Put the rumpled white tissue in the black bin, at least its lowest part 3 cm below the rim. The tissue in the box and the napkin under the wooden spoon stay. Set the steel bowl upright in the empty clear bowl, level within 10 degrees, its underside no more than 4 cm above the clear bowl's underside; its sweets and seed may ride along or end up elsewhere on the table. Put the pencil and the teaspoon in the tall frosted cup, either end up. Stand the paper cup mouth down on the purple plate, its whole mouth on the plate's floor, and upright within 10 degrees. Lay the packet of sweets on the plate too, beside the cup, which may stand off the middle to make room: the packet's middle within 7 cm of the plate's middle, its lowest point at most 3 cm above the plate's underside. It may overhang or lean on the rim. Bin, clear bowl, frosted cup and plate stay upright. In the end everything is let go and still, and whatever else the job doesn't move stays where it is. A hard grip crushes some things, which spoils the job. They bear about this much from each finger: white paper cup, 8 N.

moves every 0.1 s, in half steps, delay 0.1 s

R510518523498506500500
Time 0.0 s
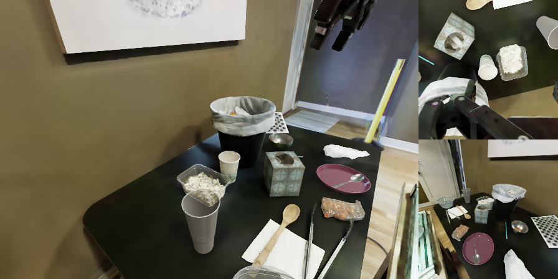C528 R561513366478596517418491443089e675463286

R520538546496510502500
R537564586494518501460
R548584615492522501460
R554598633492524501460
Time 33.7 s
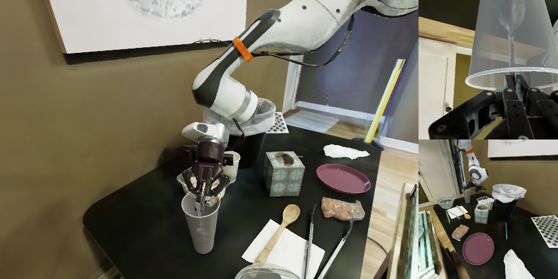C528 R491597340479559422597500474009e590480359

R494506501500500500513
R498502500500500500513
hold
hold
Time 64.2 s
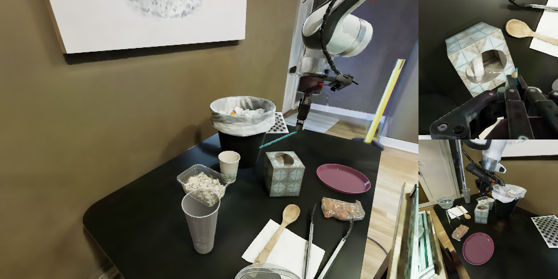C528 R571574401483594471458467415006e635449333

R414424382480524458495
R407428391482524456495
R403434397482522454495
R398442405484522454495
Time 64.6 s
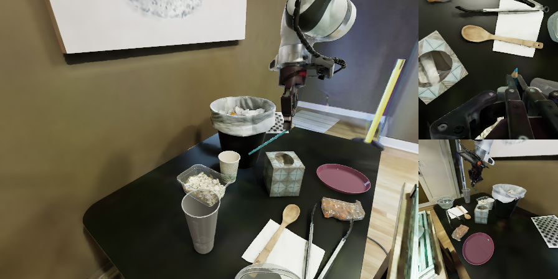C528 R555565385494593464447466422006e632449330

R394450410484522452495
R391456416484524450495
R387458420486524451495
R382462423488522449495
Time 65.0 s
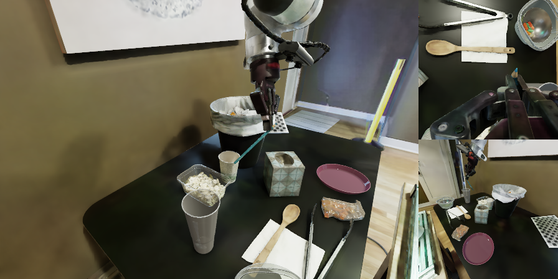C528 R532557365508589454432471432006e621453336

R378462425490522449495
R374468429490522449495
R372472430492522449495
R381484441494520451495
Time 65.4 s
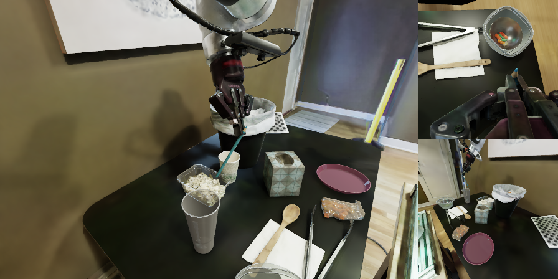C528 R514553352518583448423479440006e607460343

R388494450496518453495
R416512470500514458495
R439524487501512462495
R469516505504510472495
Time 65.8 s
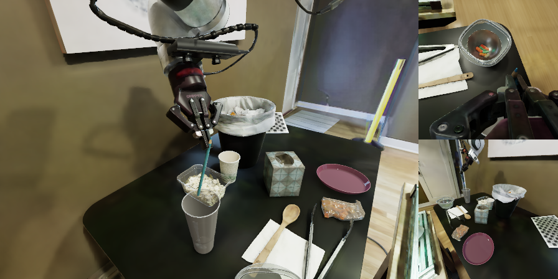C528 R495555339530575441416492447006e588475349

R492502519506506480495
R508484525507504485495
R518472526509504489495
R520470522509502489495
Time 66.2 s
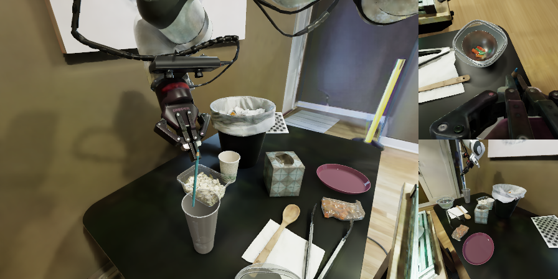C528 R491559339531573440415494448006e582483351

R522472520509502489495
R521478514507502491495
R513488509505502494495
R510494503
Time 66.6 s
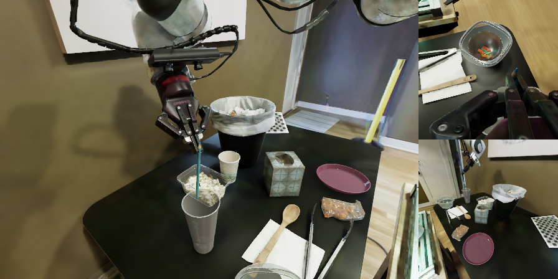C528 R493556341534574442414499449006e582483351

R508498501
R506498501
R506498501
R506500499
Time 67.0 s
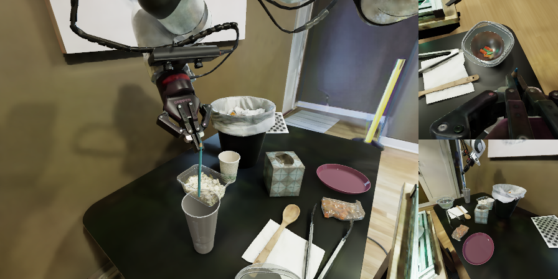C528 R494555342534574442414501449006e582483351

R504500498
R504502496
R504502496
R502502498
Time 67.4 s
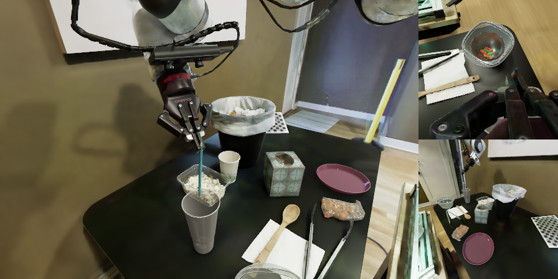C528 R494555341535574442414501449006e582483351

hold
hold
hold
R496502500
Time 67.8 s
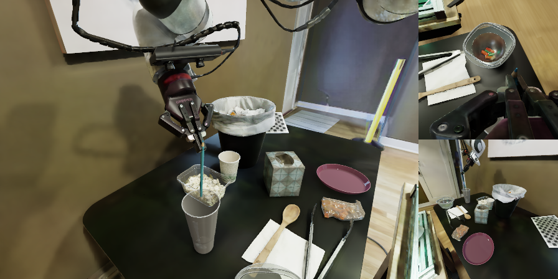C528 R495555341535574442414501449006e583483351

R496502500
R494536499
R492570499
R494606499
R496628502
R497626506
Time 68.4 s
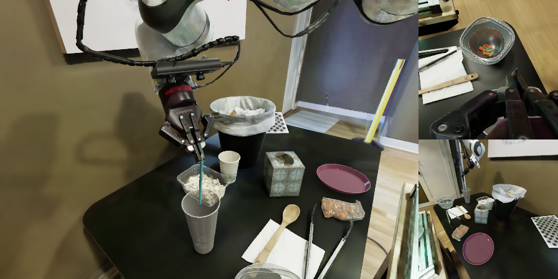C528 R494564341534574442413500450006e582483351

R497614506
R495598506
R493590505
R493586505
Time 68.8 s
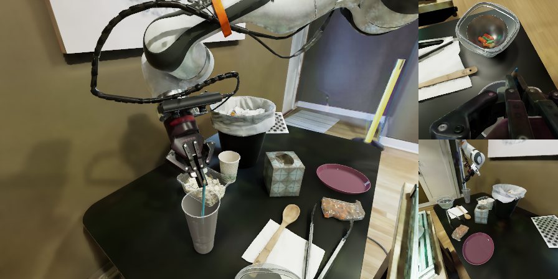C528 R495580341534573441413500450006e580488353

R493588505
R493586505
R492584503
R492574503
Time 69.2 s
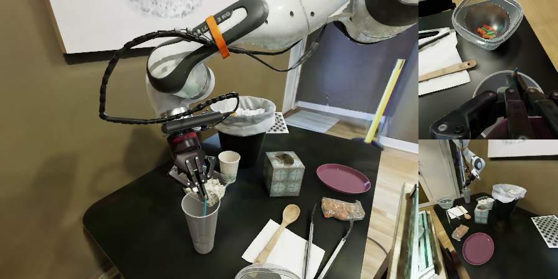C528 R495593341534573441413500450006e578492354

R492562503
R492544503
R491528505
R490518505
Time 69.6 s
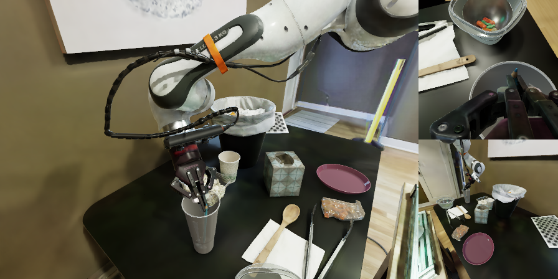C528 R495599341534573441413500450006e576495355

R490514505
R490514505
R490512505
R490510503502498500516
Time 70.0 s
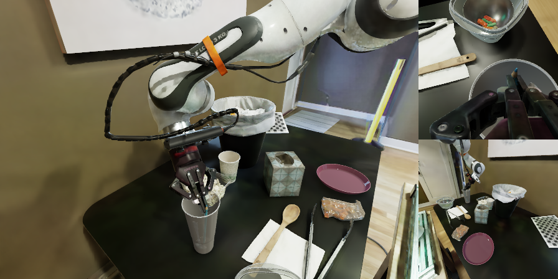C528 R495599341534574442414500450006e576496354

R492506503500498500516
R496502502500500500515
R500500502498500500505
R504496502
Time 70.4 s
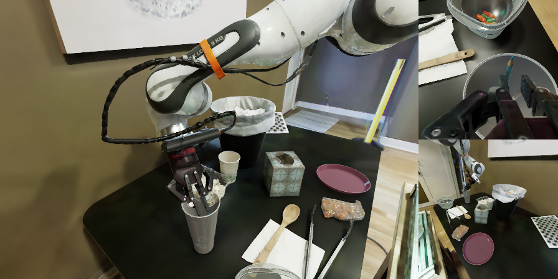C528 R493601341534575443414500449022e575497354

R504496500
R506494499
R506494499
R504496498
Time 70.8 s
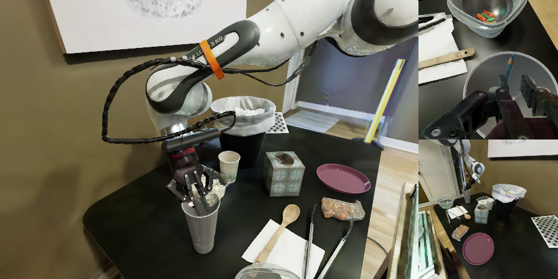C528 R493601342534574443414500449022e575498354

R504496498
R502496498
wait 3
R500496498
R500496496
R500496496
R500498496
hold
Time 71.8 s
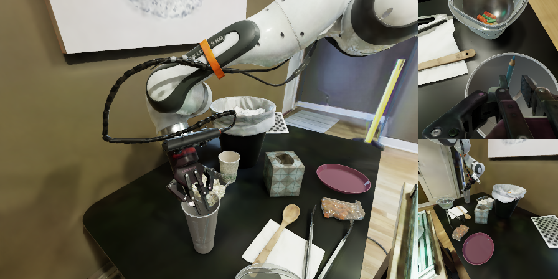C528 R494601342534574442414500449022e575498354

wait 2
R497476506
R493454513
R486420525
R479394532
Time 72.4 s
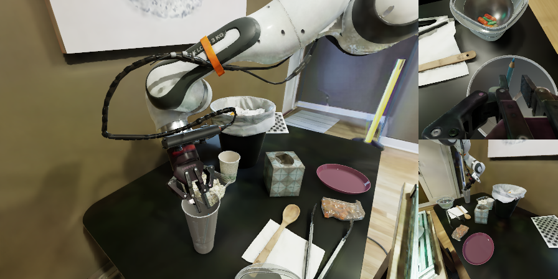C528 R494597342535574442414500448022e575497354

R490390549511478509500
R502396562520456518500
R537448580528430523540
R562494588530414525540
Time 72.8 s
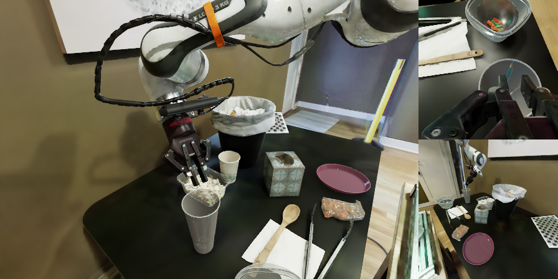C528 R493582350537578449421497438024e577492353

R576540595529402517540
R577568601529398513540
R558580612526394504540
R540582620524394498533
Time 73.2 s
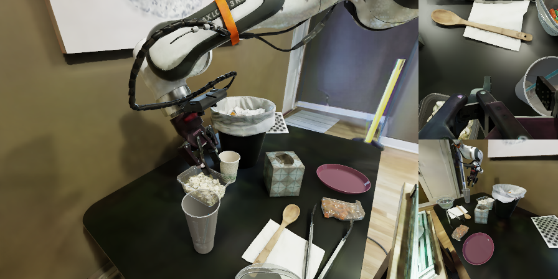C528 R503585365546586480459501409061e580486350

R515576630519394488523
R492572634518394481514
R474576636515398471500
R462580637513400465500
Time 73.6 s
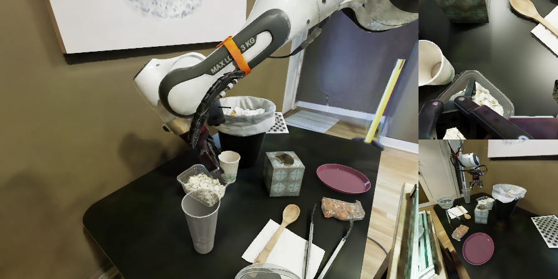C528 R508595384554583515511510401089e578488349

R462582633510408459500
R465584625510414455500
R475574602508430459500
R483562581507444464500
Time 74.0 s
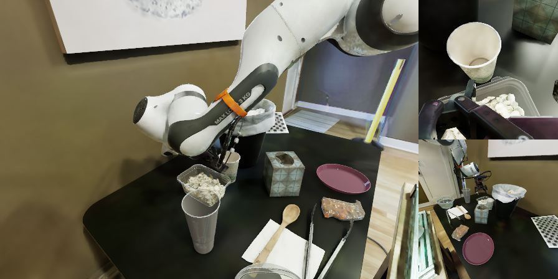C528 R509607404558568546559504419089e571500348

R479538550506462478500
R473518530505476490500
R469504515504486498500
R467498509504490500500
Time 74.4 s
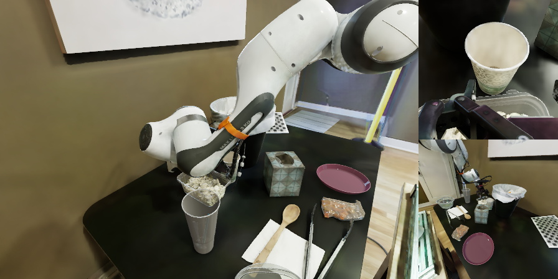C528 R510612409558562553568498427089e569506348

R469500509504490502500
R473502508504492500500
R477506506504494500500
R486508505
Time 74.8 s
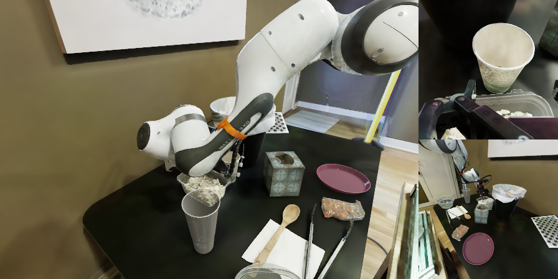C528 R508611410556561555570499429089e569506347

R492508503
R496504504
hold
hold
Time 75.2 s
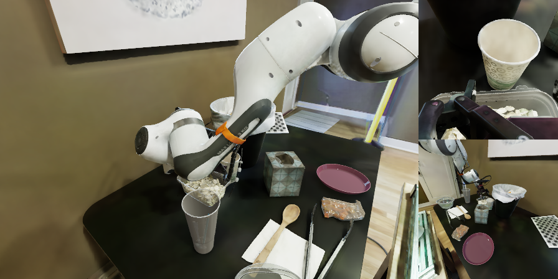C528 R506612411556561557571500430089e568508346

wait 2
R504500498
R504500498
R504500498
R504500498
R504500498
R521514510
R538528521
R549540534
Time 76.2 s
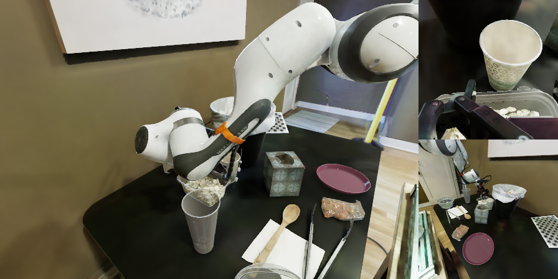C528 R507613411556561557571500430089e568509347

R556546543
R551542541
R543536532
R534530525
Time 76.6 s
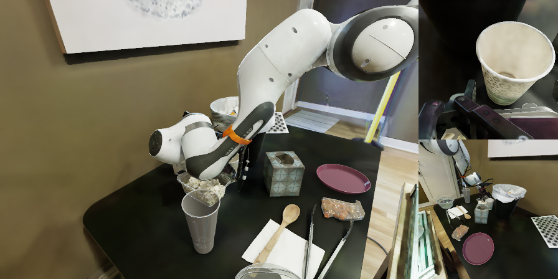C528 R515620418557561556571498430089e569509351

R528528521
R525524516
R521522514
R515514509
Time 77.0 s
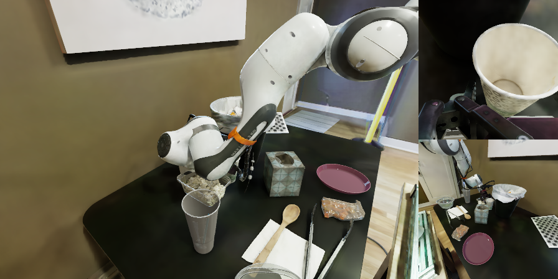C528 R518623421556561556571498430089e570509352

R510510505
R506506503
R504504500
R504504500
